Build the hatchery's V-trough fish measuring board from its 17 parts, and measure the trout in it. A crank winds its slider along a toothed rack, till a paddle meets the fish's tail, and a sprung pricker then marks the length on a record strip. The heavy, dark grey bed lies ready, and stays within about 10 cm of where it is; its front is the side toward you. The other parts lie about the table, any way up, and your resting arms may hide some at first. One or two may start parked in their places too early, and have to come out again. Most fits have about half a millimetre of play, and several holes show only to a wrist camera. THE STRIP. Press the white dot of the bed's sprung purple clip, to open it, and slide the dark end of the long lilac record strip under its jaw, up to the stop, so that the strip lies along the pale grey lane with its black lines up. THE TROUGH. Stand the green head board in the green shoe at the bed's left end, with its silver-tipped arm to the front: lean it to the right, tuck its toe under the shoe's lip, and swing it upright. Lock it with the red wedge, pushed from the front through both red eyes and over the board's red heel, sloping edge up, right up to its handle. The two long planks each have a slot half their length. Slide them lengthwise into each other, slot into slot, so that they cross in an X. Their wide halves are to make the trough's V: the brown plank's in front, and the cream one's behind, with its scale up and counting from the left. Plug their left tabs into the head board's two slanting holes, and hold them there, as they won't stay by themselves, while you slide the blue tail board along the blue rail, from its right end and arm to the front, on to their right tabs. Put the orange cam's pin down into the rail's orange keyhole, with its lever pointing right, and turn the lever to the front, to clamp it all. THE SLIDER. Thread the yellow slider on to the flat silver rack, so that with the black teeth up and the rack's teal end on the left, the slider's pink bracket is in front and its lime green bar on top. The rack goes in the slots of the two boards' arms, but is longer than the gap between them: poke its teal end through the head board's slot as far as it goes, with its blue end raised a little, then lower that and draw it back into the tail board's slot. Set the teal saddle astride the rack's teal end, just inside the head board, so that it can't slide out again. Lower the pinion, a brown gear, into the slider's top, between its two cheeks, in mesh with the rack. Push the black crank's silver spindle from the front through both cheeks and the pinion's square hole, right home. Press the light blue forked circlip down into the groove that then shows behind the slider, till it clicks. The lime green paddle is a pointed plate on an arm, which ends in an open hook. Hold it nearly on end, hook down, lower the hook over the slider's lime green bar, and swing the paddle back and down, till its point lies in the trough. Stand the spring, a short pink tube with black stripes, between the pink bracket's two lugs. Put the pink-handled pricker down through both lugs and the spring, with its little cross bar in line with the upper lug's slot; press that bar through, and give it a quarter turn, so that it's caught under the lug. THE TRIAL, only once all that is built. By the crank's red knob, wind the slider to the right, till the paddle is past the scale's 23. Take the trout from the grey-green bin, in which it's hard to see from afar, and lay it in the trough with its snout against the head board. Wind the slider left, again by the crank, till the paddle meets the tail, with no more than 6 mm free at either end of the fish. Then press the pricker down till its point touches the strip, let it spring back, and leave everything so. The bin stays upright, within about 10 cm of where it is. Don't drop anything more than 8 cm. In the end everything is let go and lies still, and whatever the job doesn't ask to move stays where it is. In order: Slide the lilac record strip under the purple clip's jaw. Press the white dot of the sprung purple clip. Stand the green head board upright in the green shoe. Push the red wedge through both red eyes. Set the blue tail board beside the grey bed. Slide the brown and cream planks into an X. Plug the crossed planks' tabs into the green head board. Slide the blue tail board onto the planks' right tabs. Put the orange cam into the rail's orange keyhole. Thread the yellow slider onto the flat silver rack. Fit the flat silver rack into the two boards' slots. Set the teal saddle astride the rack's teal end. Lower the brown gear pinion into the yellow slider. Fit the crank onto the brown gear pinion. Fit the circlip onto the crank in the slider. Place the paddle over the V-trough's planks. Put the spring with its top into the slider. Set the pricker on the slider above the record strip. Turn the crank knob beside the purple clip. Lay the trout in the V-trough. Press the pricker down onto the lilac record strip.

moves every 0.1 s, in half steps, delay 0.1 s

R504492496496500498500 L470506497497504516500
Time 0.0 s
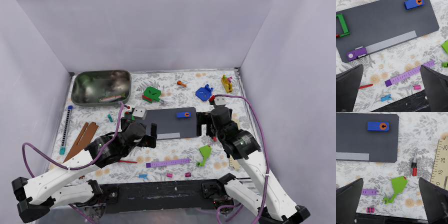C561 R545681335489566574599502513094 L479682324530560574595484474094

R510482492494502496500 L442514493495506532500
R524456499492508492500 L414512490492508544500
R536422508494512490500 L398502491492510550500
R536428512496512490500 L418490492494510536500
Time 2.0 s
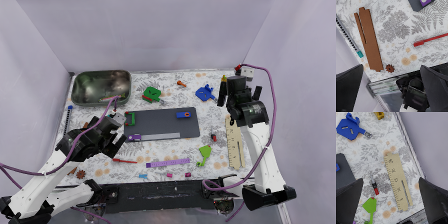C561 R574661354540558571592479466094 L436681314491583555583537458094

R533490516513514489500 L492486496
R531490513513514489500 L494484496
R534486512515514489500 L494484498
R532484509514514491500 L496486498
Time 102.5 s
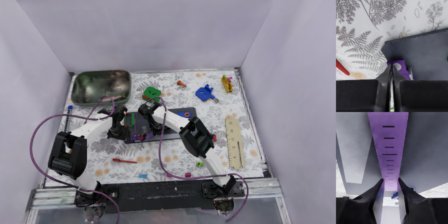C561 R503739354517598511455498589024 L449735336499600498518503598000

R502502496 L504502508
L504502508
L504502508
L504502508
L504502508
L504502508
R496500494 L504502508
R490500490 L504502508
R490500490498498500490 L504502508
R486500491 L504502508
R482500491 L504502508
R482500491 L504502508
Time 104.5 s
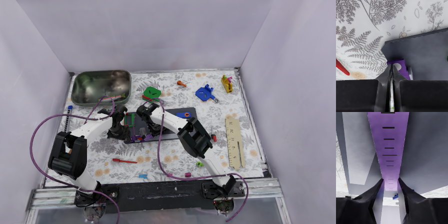C561 R501739352518598510455499589024 L449735336499600498518503598000

L504502508
L504502508
L504502508
L504502508
L504502508
L504502508
L504502508
L504502508
R502498508 L504502508
R503498514 L504502508
R503498512 L504502508
R499498514 L504502508
R501500514500500500490 L504502508
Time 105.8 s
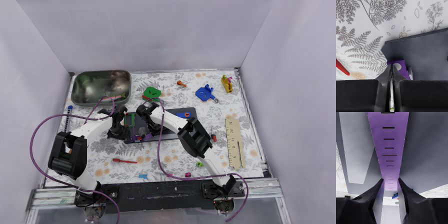C561 R501739353518598510455499589024 L449735336499600498518503598000

R501502518500502500490 L504502508
R501504518500504500490 L504502508
R503504512 L504502508
R506504510 L504502508
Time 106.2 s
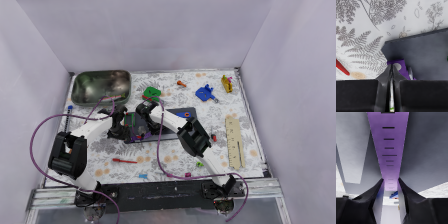C561 R500739355518598510455499589024 L449735336499600498518503598000

R508502510 L504502508
R508502510 L504502508
R508502510 L504502508
R508502510 L504502508
R506502510 L504502508
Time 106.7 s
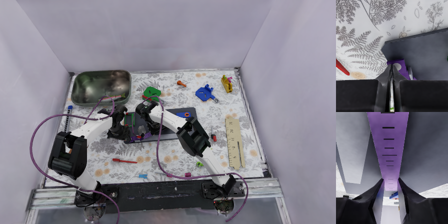C561 R500739354518598509455500589024 L449735336499600498518503598000

R506502510 L504502508
R506500510 L504502508
R504500510 L504502508
R504500508 L504502508
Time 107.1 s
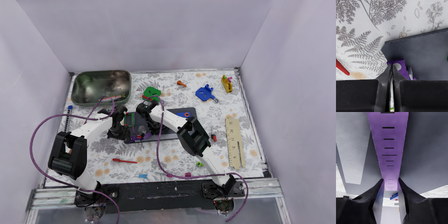C561 R500739355518598508455501590024 L449735336499600498518503598000

R500500508 L504502508
R500500506 L504502508
R500500506 L504502508
R500500506 L504502510
R500500506 L504502508
R500500506 L504502508
R500500506 L504502508
R500500506 L504502508
R500500506 L504502508
R500500506 L504502508
R496500500504508500490 L504502508
R494502494506514502490 L504502508
R496502490504518502490 L504502508
R497502486504520502490 L504502508
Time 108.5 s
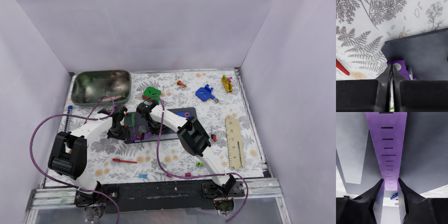C561 R501739355518598508457501590024 L449735336499600498518503598000

R497502484504520502490 L504502508
R497502482504520502490 L504502508
R497504480504520502490 L504502508
R497502480504518504490 L504502508
